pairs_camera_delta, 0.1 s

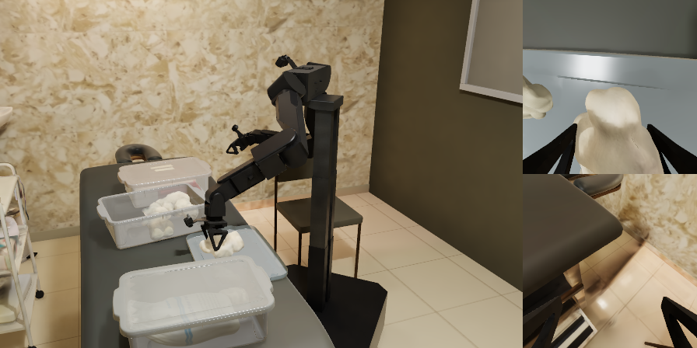R -161 -145 2602, -74 33 58, 41 -45 79, 99. L -166 248 1631, -4 99 12, -38 -12 92, 68. Base. Camera 845, 0 -94 -34

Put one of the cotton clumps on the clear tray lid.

R: position x=+0 y=+0 z=+0 rotation rx=+0.0 ry=-0.1 rz=+0.1 | L: position x=+5 y=+5 z=+3 rotation rx=+0.2 ry=+0.7 rz=-0.3 grip=-33
